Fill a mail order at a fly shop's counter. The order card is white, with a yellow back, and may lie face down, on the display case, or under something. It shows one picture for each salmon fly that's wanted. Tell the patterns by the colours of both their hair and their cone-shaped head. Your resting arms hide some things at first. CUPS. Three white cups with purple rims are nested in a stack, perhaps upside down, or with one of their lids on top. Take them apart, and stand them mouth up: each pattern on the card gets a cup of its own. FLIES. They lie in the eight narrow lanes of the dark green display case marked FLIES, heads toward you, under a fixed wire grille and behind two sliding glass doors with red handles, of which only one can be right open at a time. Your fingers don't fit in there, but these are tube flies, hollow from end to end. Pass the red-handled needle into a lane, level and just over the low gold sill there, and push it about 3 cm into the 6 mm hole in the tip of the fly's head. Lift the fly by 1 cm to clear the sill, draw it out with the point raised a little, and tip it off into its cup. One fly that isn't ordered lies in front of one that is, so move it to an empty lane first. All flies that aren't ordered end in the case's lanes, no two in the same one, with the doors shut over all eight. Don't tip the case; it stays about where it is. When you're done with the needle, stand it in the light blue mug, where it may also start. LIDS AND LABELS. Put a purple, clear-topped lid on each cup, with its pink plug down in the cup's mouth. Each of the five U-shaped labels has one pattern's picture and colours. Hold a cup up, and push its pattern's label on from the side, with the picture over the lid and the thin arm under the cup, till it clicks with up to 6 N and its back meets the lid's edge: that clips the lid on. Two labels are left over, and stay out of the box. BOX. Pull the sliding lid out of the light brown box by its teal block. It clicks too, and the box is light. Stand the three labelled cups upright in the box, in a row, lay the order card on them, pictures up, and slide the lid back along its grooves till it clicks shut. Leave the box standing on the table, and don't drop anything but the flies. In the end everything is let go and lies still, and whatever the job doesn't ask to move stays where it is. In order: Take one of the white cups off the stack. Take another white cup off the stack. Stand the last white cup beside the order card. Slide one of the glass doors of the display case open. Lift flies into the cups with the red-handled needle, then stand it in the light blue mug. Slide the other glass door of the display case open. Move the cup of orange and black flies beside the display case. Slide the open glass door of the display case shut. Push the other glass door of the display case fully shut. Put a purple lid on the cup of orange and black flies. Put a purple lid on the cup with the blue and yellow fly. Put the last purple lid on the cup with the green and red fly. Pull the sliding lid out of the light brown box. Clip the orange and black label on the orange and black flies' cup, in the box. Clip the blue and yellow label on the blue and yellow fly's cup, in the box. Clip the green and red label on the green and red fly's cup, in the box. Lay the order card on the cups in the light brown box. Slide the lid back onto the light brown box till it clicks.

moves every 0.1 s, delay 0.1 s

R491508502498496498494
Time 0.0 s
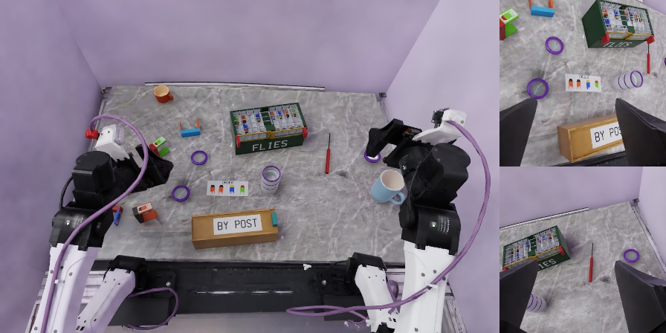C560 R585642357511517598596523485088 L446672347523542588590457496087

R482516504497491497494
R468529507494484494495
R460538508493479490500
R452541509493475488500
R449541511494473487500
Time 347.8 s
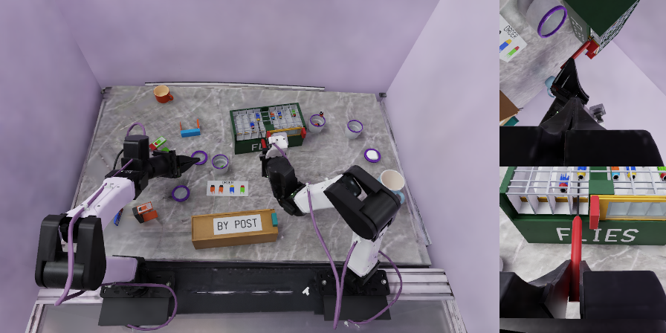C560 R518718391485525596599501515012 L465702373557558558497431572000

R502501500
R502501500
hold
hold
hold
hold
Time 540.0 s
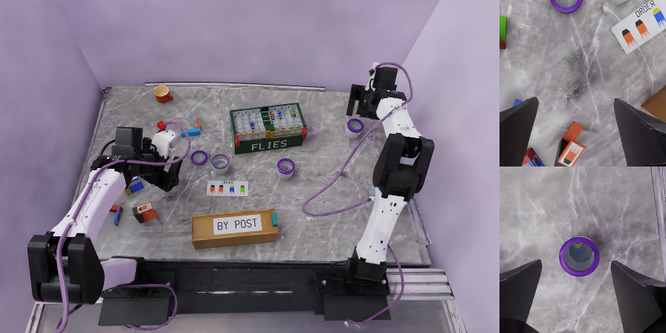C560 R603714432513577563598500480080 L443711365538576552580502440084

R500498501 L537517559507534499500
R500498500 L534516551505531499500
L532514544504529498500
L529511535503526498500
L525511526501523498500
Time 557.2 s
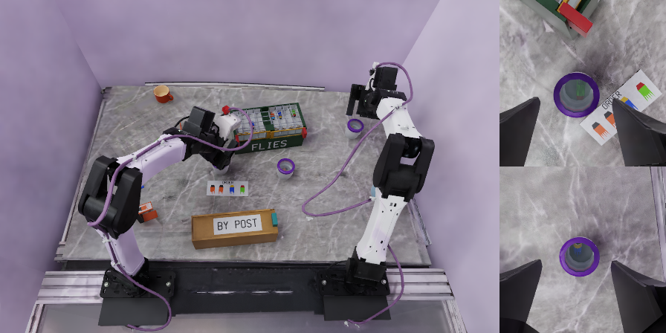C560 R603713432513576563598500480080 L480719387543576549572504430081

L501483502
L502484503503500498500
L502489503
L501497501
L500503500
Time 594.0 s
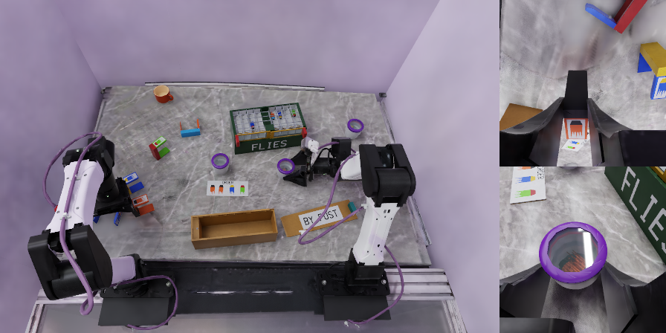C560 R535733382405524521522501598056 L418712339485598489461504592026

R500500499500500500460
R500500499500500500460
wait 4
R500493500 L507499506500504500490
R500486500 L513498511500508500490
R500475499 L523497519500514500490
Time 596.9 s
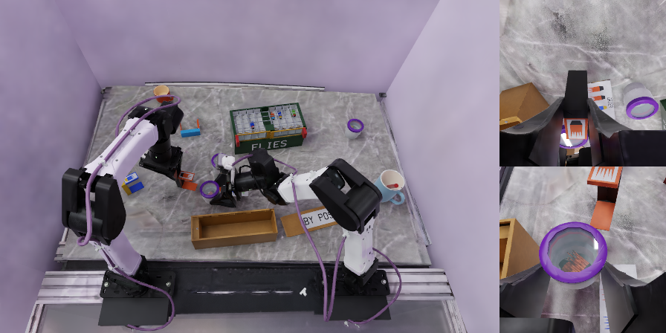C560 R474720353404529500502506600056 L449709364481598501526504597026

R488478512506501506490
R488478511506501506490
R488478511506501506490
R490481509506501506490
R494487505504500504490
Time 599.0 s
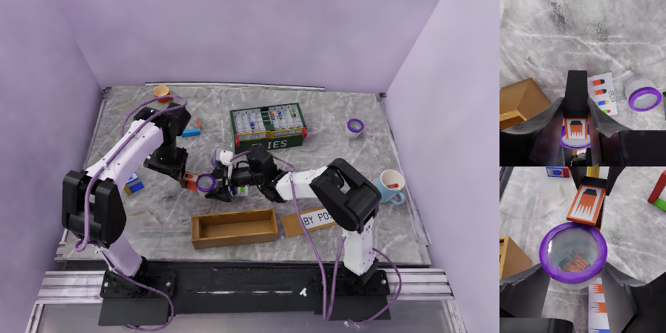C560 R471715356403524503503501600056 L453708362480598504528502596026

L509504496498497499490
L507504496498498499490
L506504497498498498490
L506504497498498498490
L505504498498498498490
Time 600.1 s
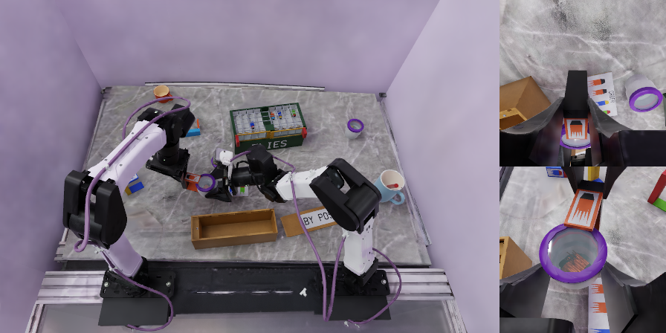C560 R471715356403524503503501600056 L455708361479598504526502597026

L503504499
L502504498
L500503498
L499503499
L498502499
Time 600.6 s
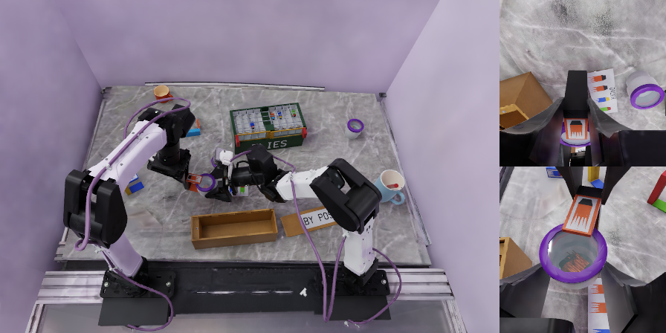C560 R471714356403523503503501600056 L456708361481598502526503597026

L498502499
L498502500
L498501500
L497501500
L497501500
L497501500
L498500501
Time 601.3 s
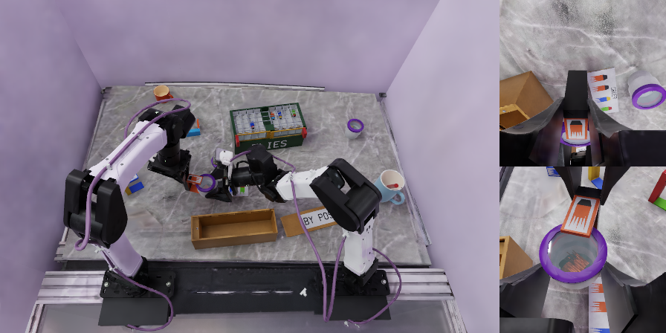C560 R471715355403524503503501600056 L456709361482598502526503597026

L498500501
L498499501
L498499501
L502500501
L506500500
L510499499
L512499499
L512499500
L511498501
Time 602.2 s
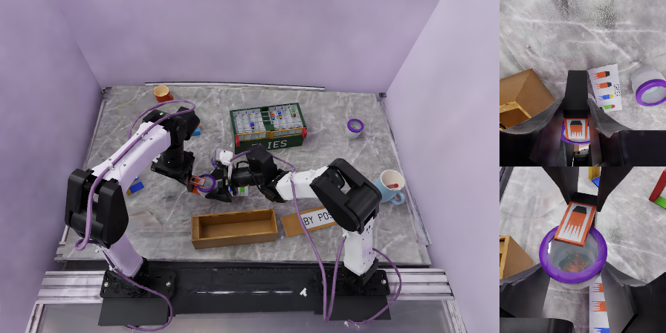C560 R471715355403525503503502600056 L459709359481598502528504596026

R499498501 L511498501
R499497501 L512497501
R498497501 L511497502
R498496501 L513497501
R498496501 L515497501500498498490
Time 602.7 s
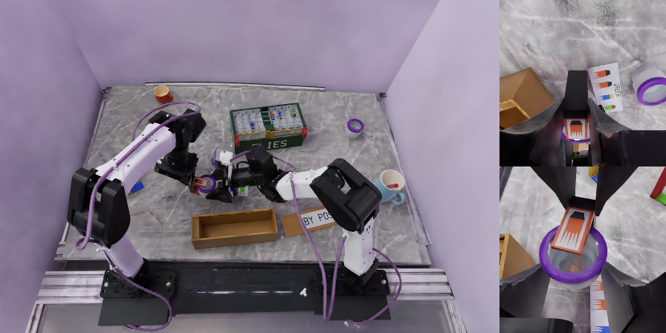C560 R471716355403525503504503600056 L460710359478598503527503596026

R498496501 L515497500500498497490
R498496501 L514497500499498497490
R498497501 L510497501499498497490
R498497501 L508497501499498497490
R499498500 L506498501499498498490
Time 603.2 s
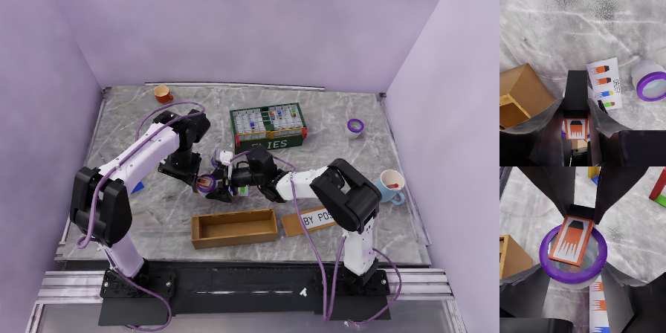C560 R471715355403525503504502600056 L463709359478598503528503596026

R499498500 L506498501499498498490
R499498500 L506498501500498498490
L506499500
L505499500
L504499500
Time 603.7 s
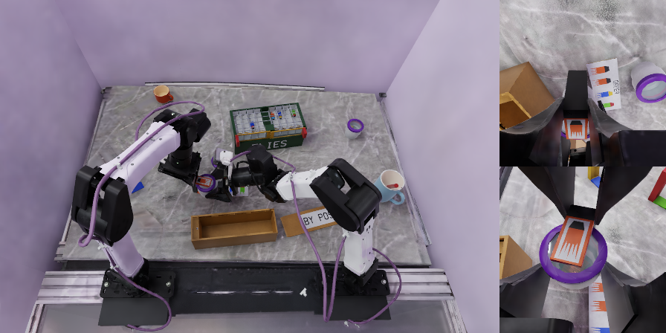C560 R471715356403524503504502600056 L463709359478597502525504597026

L504499500
L504499500
L504499500
L504499500
R499499500501499501529 L501499501
R499499500501499501529 L498500502
R499499500501499501528 L495500502
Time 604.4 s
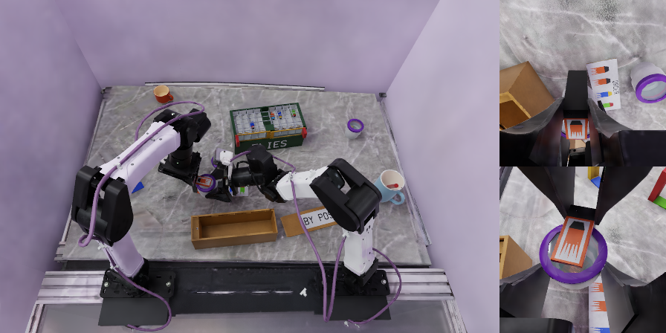C560 R471714356403523504504500600069 L464709359479598502525504597026

R502508498497500497500 L487500503
R504514496494500494500 L480500503
R504515496494500494500 L479500502500500503490
R504515496494500494500 L478500502500500504490
R504513497495500495500 L481500500500500504490
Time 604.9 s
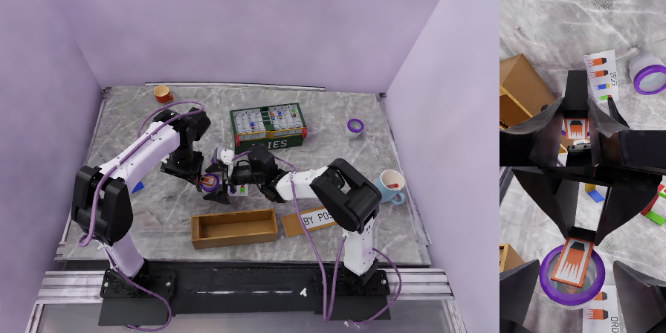C560 R470712356402520504503497600084 L465709360484599502525503597026

R503511498496500496500 L483500499500501504490
R502508498497500497500 L484500498500501504490
R501505499 L483500499500500504490
R501503500 L485499499500500504490
L488498499501500504490
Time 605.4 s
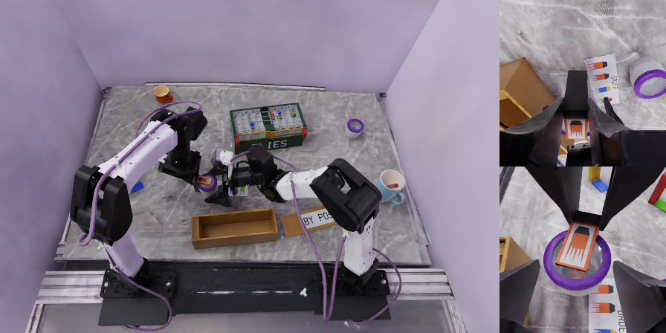C560 R471715355403524503503501600084 L462710360483599500525504597026

L492497499501501503490
L495497499
L497498500
L498499499
hold
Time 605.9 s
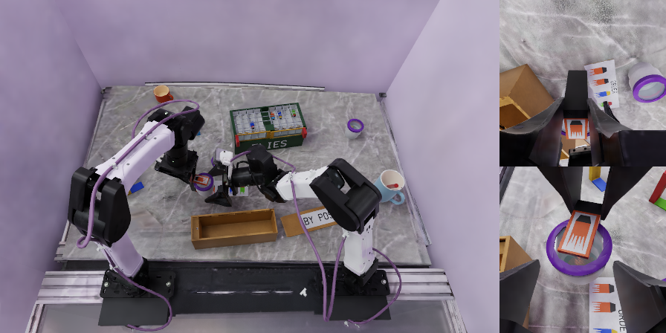C560 R471715355403524503503501600084 L461709360481598502527503596026

hold
R499498501
R499498501
R500498501
hold
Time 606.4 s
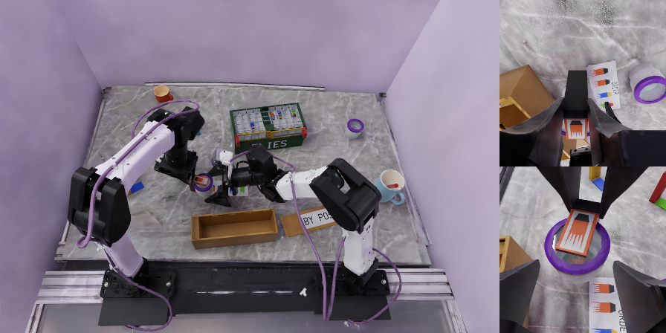C560 R471715355403524502503501600084 L460709360480598502527503596026

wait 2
R507499502 L495498500501503500490
R514499502 L488496498501507500490
R523498501 L490487485500522500490
R533497501 L496480471500537501490
R543494498501502499500 L503474461500550501490
R547487497 L505472454499557502490
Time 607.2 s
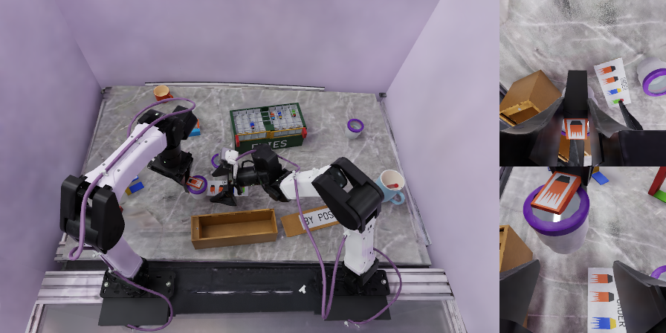C560 R476716357403524503504503600084 L457705356482598507543502590026

R549482495501506499500 L506473452498560502490
R550483494498510497500 L505475451497560503490
R554486492495516494500 L506478452496561503490
R557487493493521491500 L508479453495561503490
R564488496490528489500 L513485459495561502490
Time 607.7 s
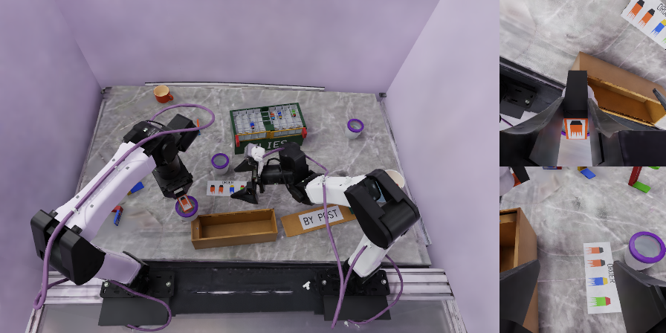C560 R493707356404523513513501599084 L458692338488597519590503543026

R570491498488533488500 L518489466495561502490
R576495498485536486500 L527496477497560500490
R580501497483538485500 L534501485498560499490
R582505496480539485500 L542508494498560498490
R583509494479539485500 L549514501499560497490
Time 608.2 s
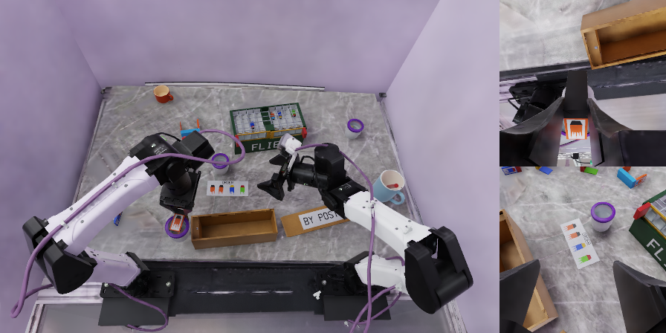C560 R516693358416530545547502588084 L462690326497598518596508474026

R583509493478539485500 L555520507499560497490
R582503493480539486500 L558521509499560495490
R582497493482539486500 L559520508500560494490
R582495491483538487500 L559520508500560493490
R582495489482537487500 L556517507500556493490
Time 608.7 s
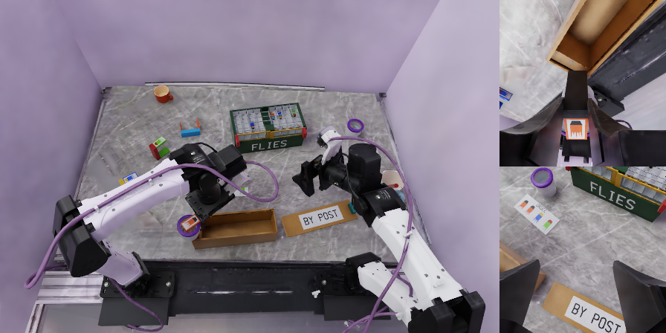C560 R547686359450548572584505554084 L477698326506599511551507414026

R581495488483537488500 L552515507499551493490
R570497486484532489500 L540509506500535493490
R560500486486528491500 L530504504500522493490
R539506487488518493500 L522501502500512493490
R523510488490512495500 L519499501499508494490
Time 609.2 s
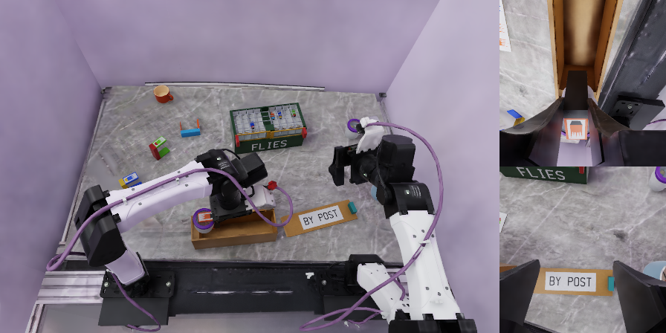C560 R569681359481559578597502522084 L485702328510599507515505401026

R512510490493506497500 L518499500499505494490
R508507492495505497500 L518499500499504494490
R507504494497504498500 L516500500499503495490
R506503495497504498500 L511502499499502497490
R506502496498503498500 L506502500
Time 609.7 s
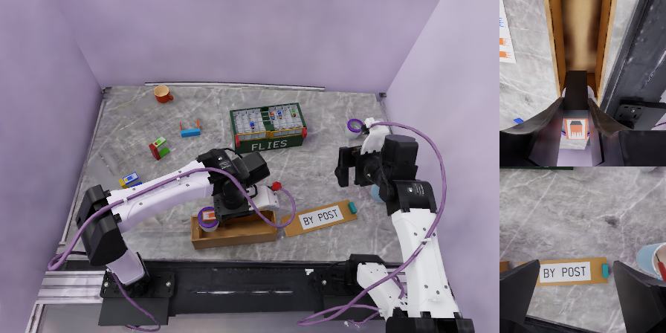C560 R573683358487564575599500516084 L489702328515599506510504401026

R504501497
R502500499
hold
hold
hold
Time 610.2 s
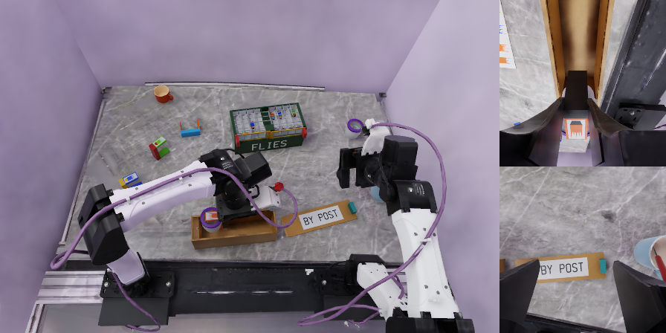C560 R574684357490566575599499514084 L490703328516599505509503401026

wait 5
L498505501500499499490
L497509502499499497490
L497519502499499497490
L497528499
L497532499
L499531500
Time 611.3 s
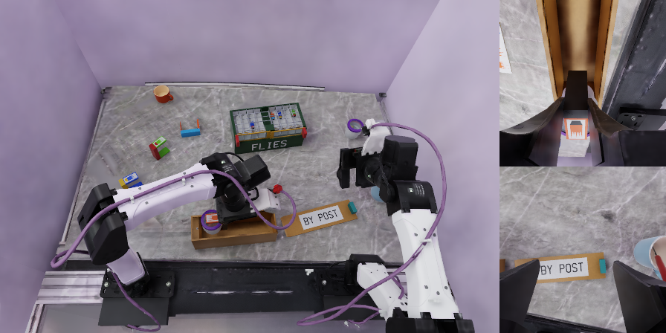C560 R574684357490566575599499514084 L489709328516599504510502401026

L501531501501500496490
L501530502501500497490
L501523502501500497490
L501520502
L499520501
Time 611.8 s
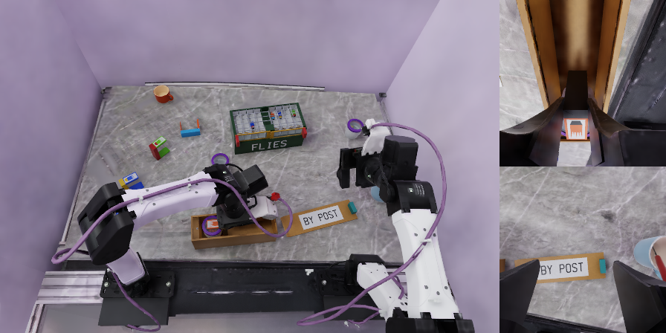C560 R574684357490566575599499514084 L489718328518598505510503401026

L497521500
L496518499
L494516500
L491515499
L490513498
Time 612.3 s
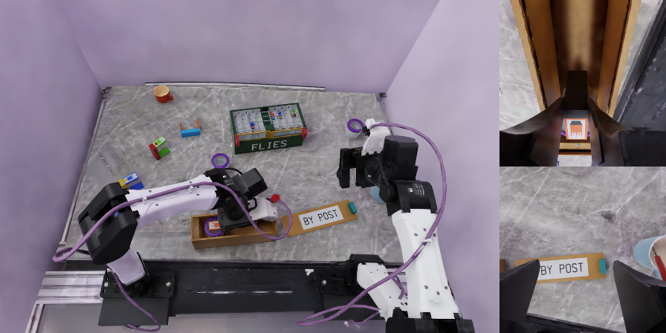C560 R574684357490565575599499514084 L490722328520598506510504401026

L489510498
L488507498
L489507498
L491507497
L495505497
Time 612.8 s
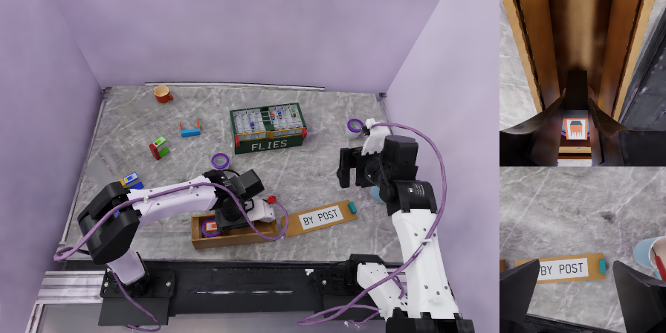C560 R574683357490565575599499514084 L488724329518598505510503401026

L496503497
L496503497
L495503496
L495503496
L495503496
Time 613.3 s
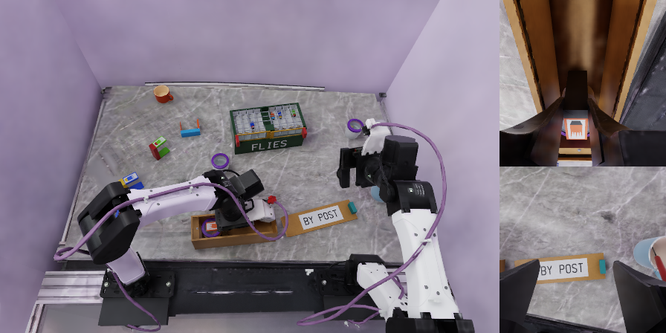C560 R574683357490565575599499514084 L488725329518598505510503401026

L495502497
L497500498
hold
hold
hold
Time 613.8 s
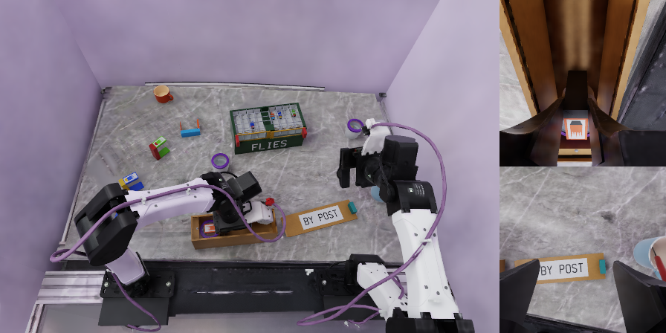C560 R574683357490565575599499514084 L487725328519598505510503401026

hold
L499501500499500500514
L500501500500500500511
L500500500500500500510
hold
hold
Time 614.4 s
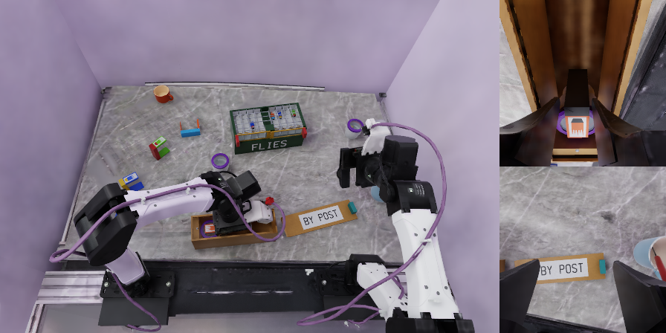C560 R574683357490565575599499514084 L487725328519598504510503401036

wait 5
L500481500
L500462500
L496447504499494501513
L494439509500488501513
L483455512498478503510
L474474513495469506500
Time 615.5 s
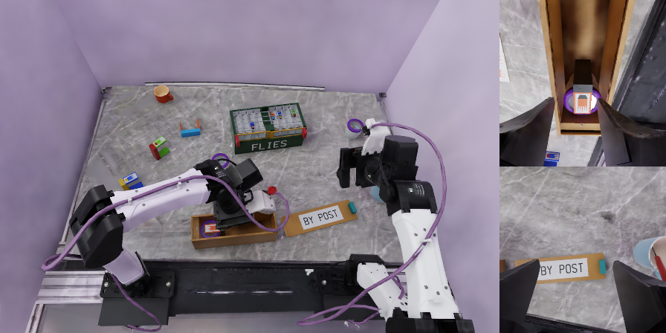C560 R574683357490565575599499514084 L488710331522597507516504401049

L469488515494463508500
L471491517495461508500
L475491519497460507500
L477492519497460506500
L476494519497460506500
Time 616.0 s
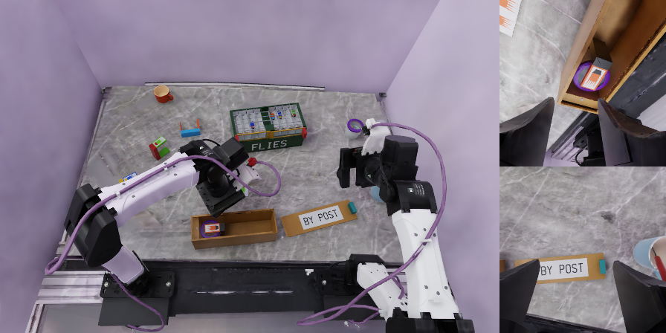C560 R574683357490565575599499514084 L478706336514599509556500417049

L476494520497459507500
L476494520498459507500
L476494520498459507500
L475494519498459506500
L474494518498459506500
